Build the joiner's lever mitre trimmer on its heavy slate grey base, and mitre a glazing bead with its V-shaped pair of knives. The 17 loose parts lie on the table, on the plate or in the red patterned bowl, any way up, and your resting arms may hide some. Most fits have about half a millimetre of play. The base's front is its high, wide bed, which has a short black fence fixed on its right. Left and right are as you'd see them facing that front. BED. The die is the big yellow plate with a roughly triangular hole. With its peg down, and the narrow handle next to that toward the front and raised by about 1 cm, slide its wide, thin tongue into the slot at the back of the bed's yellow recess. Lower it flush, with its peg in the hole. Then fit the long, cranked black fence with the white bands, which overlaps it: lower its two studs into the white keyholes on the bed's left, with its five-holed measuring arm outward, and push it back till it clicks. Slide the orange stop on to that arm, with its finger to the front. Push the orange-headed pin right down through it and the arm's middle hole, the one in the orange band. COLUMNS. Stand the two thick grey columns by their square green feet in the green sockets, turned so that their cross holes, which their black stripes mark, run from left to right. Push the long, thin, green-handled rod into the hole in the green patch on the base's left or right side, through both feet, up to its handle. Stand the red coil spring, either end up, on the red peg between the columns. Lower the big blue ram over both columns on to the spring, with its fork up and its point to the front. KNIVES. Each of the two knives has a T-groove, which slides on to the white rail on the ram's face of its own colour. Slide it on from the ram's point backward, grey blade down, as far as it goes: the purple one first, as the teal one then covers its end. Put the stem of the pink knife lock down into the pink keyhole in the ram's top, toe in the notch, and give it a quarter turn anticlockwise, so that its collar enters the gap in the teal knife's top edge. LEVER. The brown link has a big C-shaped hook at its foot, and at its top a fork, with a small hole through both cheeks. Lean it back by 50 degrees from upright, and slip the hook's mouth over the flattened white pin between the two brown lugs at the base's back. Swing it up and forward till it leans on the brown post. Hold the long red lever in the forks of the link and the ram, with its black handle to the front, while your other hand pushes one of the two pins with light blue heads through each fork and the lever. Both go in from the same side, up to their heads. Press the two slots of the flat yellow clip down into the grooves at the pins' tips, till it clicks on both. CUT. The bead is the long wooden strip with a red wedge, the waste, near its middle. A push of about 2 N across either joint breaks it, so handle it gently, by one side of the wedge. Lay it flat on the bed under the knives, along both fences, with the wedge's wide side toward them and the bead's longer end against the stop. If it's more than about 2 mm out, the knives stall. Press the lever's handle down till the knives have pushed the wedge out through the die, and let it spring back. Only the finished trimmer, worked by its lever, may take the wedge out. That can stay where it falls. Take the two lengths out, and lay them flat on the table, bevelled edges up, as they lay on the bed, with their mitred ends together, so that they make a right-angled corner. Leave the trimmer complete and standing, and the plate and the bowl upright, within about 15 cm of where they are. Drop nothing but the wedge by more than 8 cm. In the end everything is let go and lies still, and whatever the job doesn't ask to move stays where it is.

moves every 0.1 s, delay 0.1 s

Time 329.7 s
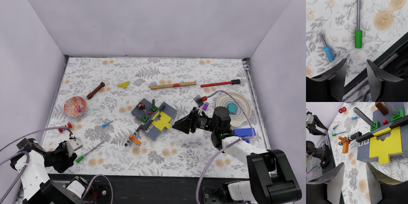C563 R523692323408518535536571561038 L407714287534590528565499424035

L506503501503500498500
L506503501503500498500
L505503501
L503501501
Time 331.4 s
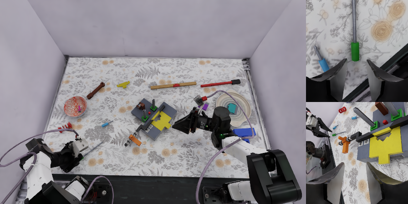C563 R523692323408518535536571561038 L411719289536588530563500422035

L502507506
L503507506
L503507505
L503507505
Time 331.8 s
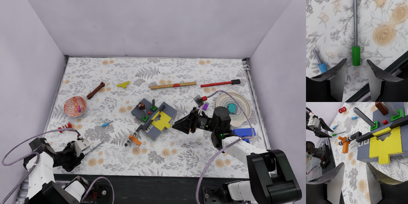C563 R523692323408518535536571561038 L412721290536588531564501423035

L503506504
L503505503
L502503503
L502502502
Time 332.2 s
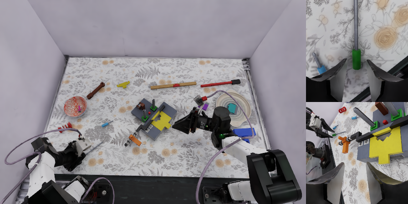C563 R523692323408518535536571561038 L412723291535588531564502423035

L502501502
L502501501
L503501501
L502501501
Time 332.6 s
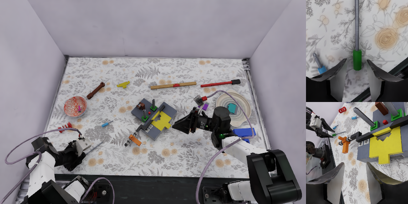C563 R523692323408518535536571561038 L412723291535588531564501423035

hold
hold
hold
hold
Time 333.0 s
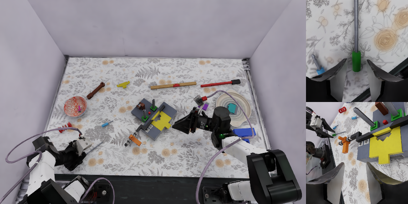C563 R523692323408518535536571561038 L413723291536588531565500424035

L500499500500501500465
L500499500500501500465
L500499500500501500476
L500499500500501500486
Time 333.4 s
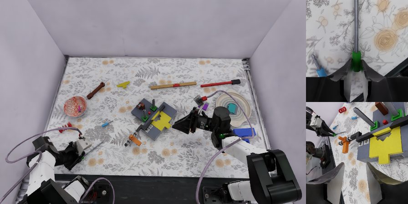C563 R523692323408518535536571561038 L413723291536588530565500424014

L500499500500501500486
L500499500500501500486
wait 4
L500495500
L500490500500499500490
L499484501
L499479502
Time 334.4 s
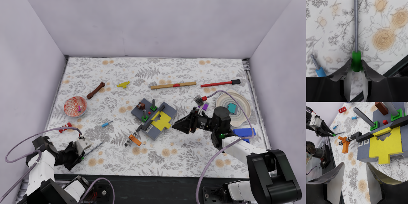C563 R523692323408518535536571561038 L413722291537588529564499424014

L500478502
L502480502
L505485503499498497490
L507489504499497496490
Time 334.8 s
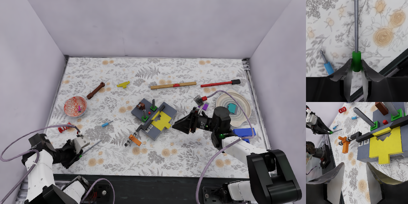C563 R523692323408518535536571561038 L413717292536588530563500423014

L510492509499495494490
L513494513498494492490
L518494519497493489490
L520494524497491487490
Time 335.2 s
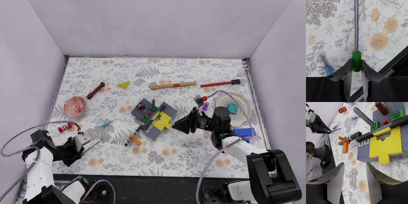C563 R523692323408518535536571561038 L416715294541587528563495423014

L526495530496489485490
L531496534495488483490
L525496529496489486490
L528497528495489486490
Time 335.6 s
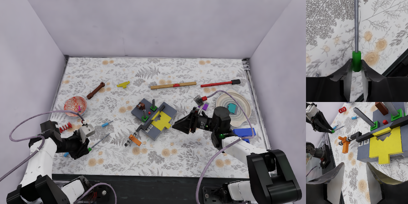C563 R523692323408518535536571561038 L425714300552583523564480426014

L531498528494489485490
L531499527495491486490
L535501526493491485490
L537502525492490485490
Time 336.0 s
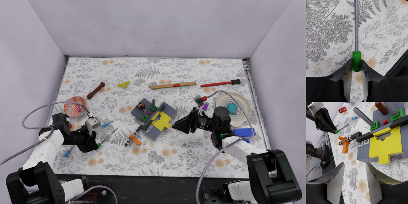C563 R523692323408518535536571561038 L435715304561577518564465432015

L531500522494492488490
L531501520493492488490
L531501519493492489490
L533503517492494489490
